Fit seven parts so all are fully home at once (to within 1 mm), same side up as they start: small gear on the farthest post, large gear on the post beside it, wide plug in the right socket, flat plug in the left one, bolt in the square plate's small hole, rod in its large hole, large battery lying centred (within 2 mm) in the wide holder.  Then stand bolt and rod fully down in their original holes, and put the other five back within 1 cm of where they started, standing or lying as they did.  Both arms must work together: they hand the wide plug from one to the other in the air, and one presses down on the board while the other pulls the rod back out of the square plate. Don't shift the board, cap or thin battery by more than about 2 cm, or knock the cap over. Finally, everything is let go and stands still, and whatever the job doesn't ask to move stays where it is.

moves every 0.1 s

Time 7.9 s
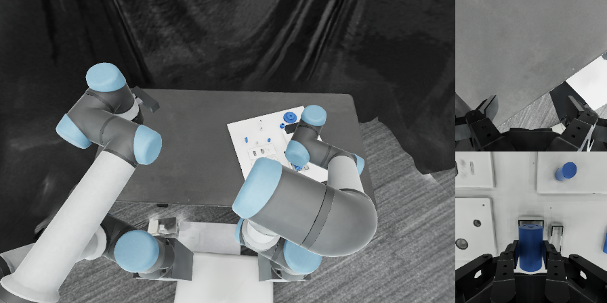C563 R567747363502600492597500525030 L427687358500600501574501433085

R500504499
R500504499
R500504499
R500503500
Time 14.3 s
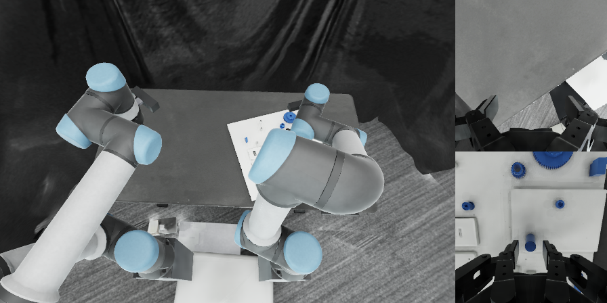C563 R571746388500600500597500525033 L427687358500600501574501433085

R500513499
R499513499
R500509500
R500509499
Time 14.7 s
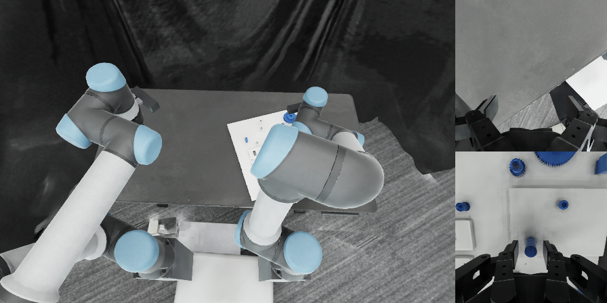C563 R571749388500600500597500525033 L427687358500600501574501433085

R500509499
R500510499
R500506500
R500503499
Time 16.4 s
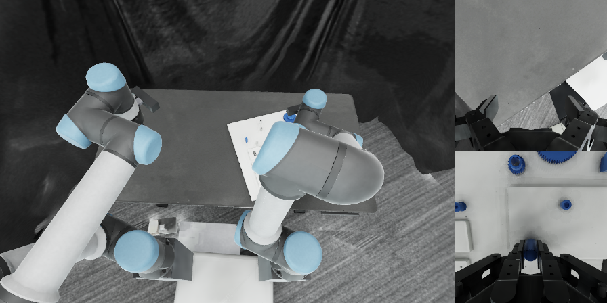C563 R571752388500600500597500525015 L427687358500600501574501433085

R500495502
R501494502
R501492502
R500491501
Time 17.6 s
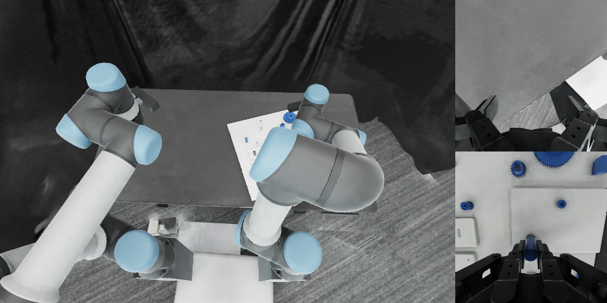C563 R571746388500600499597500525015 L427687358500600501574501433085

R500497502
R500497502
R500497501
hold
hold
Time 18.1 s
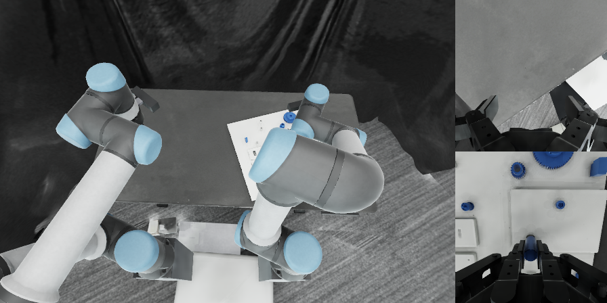C563 R571746388500600500597500525015 L427687358500600501574501433085

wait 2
R475500482497500500490
R425501436491500500490
R390504390485500498490
R422504415489500498490
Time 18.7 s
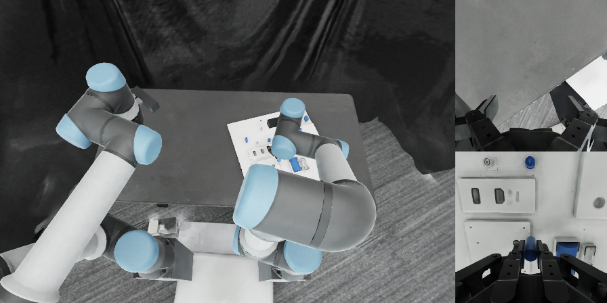C563 R546747363501599488597502525015 L427687358500600501574501433085

R454505439493500497490
R485503477
R488502482
hold
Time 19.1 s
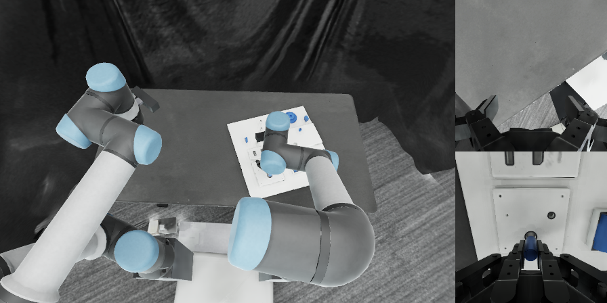C563 R539747353503599484597501525015 L427687358500600501574501433085

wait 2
R500502499
R500503499
R500504499
R500505499
R500506499
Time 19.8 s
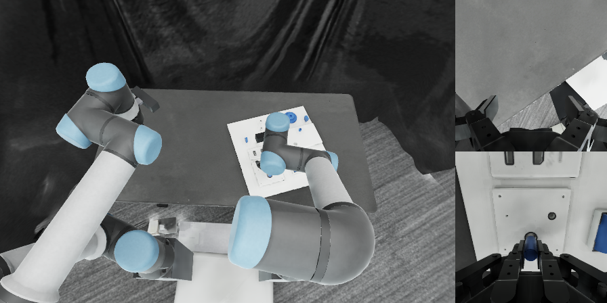C563 R539748352504599485597500525015 L427687358500600501574501433085

R500505499
R500504499
R500503499
R500503500
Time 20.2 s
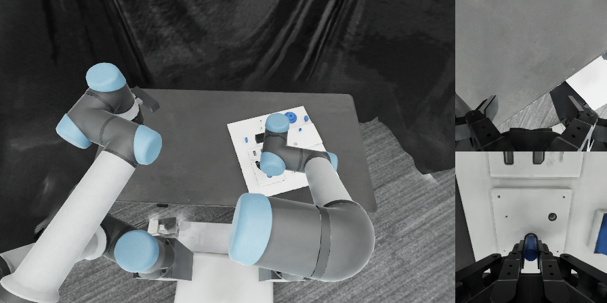C563 R539749352504599485597500525015 L427687358500600501574501433085

R500503501
R500502502
R500502502
R500501501502500501490
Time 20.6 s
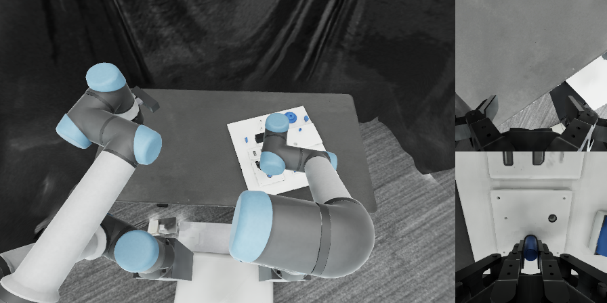C563 R539750353503599484597501525015 L427687358500600501574501433085

R500501500504500501490
R500500500506500501490
R500501499507500501490
R500501499507500501490
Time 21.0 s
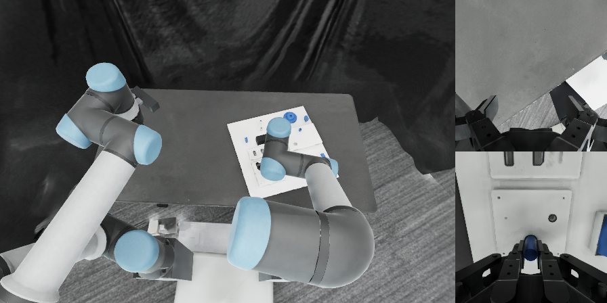C563 R539750352502600491597500525015 L427687358500600501574501433085

R500500499506500501490
R500500499505500501490
R500501499505500501490
R500502499505500501490
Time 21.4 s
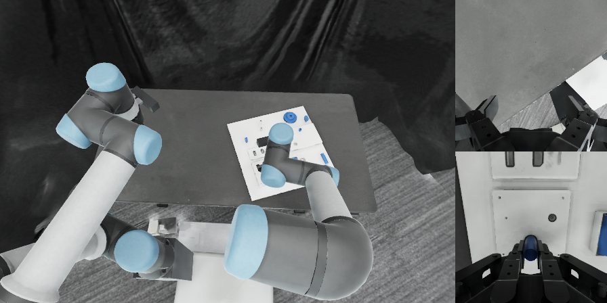C563 R539751352501600497597500525015 L427687358500600501574501433085

R500501499504500501490
R500501499
hold
R500502500
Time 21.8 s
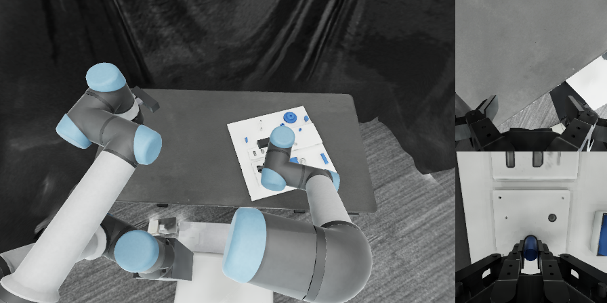C563 R539751352500600500597500525015 L427687358500600501574501433085

R500502500
R500502500
R500502500
hold
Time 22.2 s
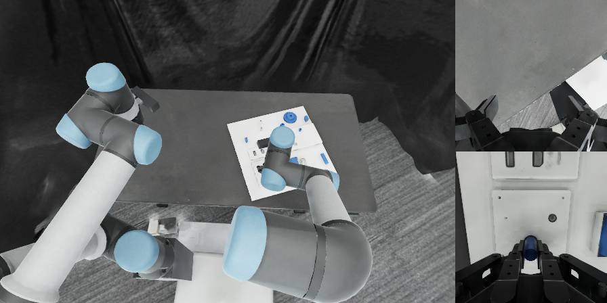C563 R539751352500600500597500525015 L427687358500600501574501433085

hold
hold
hold
R500500500501500500514
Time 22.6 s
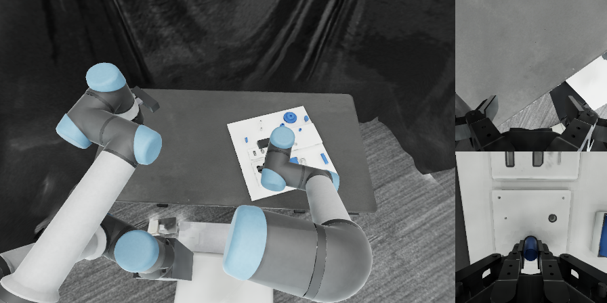C563 R539752352500600500597500525015 L427687358500600501574501433085

R500500500501500500514
R500500500500500500514
R500500500500500500505
R500497500
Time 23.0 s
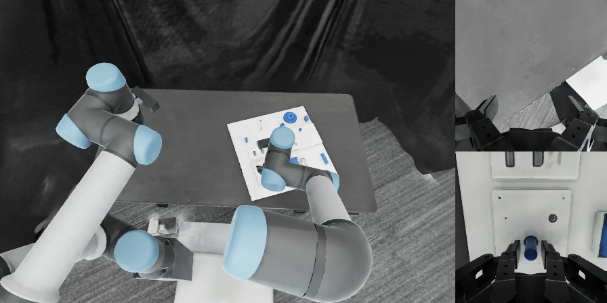C563 R539752352500600501597500525028 L427687358500600501574501433085

R500494500
R500488500
R500485500
R501488500
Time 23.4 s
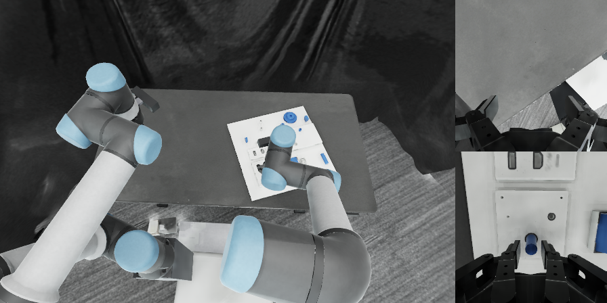C563 R539748351500600501597500525028 L427687358500600501574501433085

R501489500
R500487501
R500488501
R500493501
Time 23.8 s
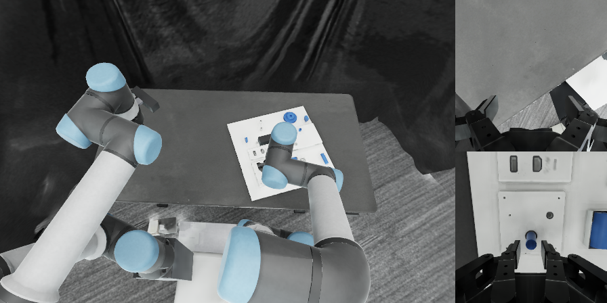C563 R539744351500600501597500525028 L427687358500600501574501433085

R501497500
R500497500
R500498501
hold
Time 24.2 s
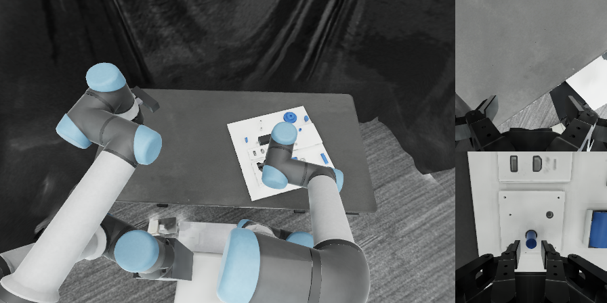C563 R539744351500600501597500525028 L427687358500600501574501433085

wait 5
R505498507
R517494528
R535491555
R552493579
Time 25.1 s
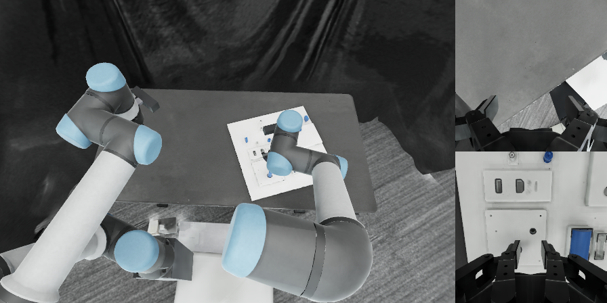C563 R544742361500600501597500525028 L427687358500600501574501433085

R566501590
R573510592499500500500
R573519582
R563522565
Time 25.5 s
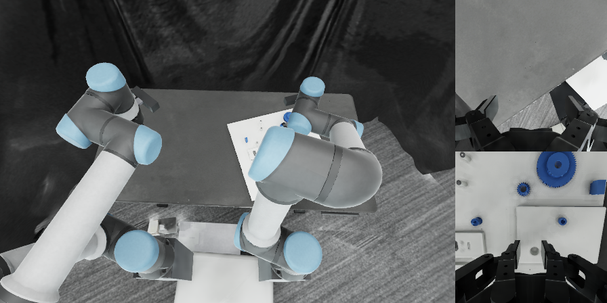C563 R570745397500600500597500525028 L427687358500600501574501433085

R543518540
R520509518
R505503504
hold
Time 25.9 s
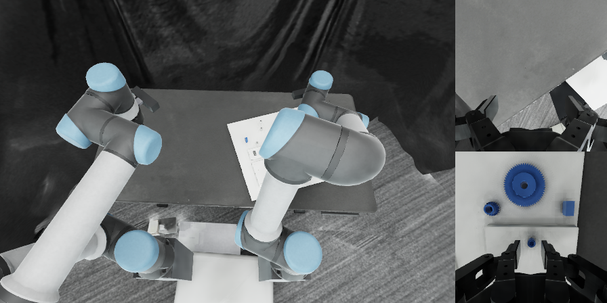C563 R578748405500600500597500525028 L427687358500600501574501433085

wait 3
R501506500
R501510500
R501510500
R500508499
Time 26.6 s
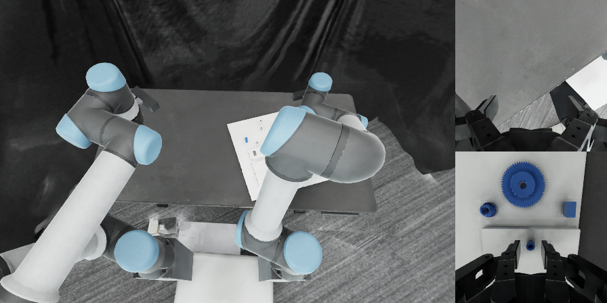C563 R578750405500600500597500525028 L427687358500600501574501433085

R500508499
R500510499
R500507499
R500504498
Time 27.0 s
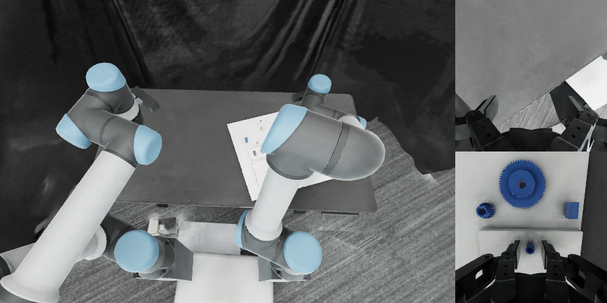C563 R578753405500600500597500525028 L427687358500600501574501433085

R499501498
R499501499
R500501499
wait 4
R499500500500500500472
R499500500500500500472
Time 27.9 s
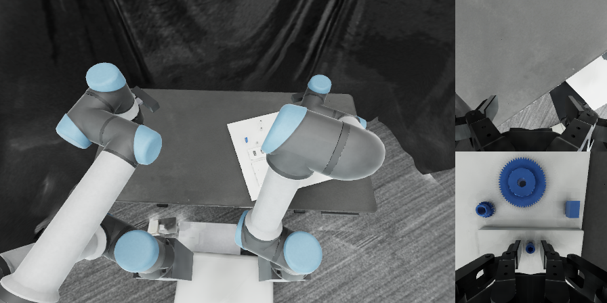C563 R578753405500600500597500525019 L427687358500600501574501433085

R500500500500500500473
R500500500500500500489
R500499500500500500489
R500497501500500500489
R500496501
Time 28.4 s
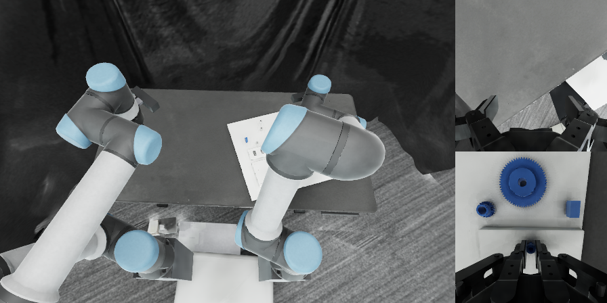C563 R578753405500600500597500525011 L427687358500600501574501433085

R500494502
R501493502
R501492502
R501492501
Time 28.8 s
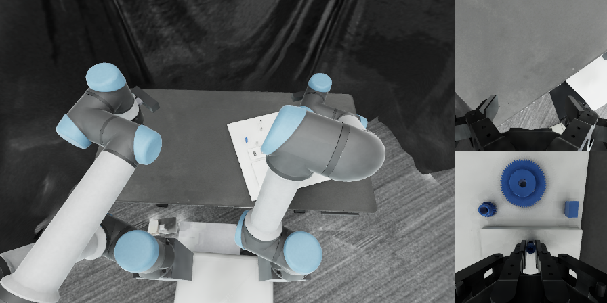C563 R578752405500600500597500525011 L427687358500600501574501433085

R500492501
R501491502
R501491502
R501490502
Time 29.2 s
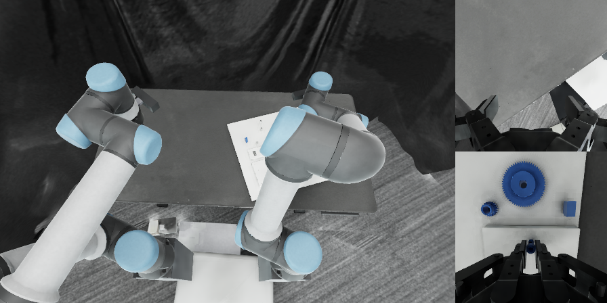C563 R578749405500600500597500525011 L427687358500600501574501433085

R500489501
R501491501
R501494502
R501497502
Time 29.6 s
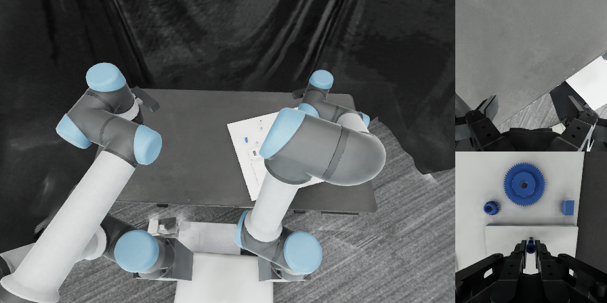C563 R578747405500600500597500525011 L427687358500600501574501433085

R501497502
R501498501
R501498501
R500498501
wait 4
R488500490498500500490
R457501463493500500490
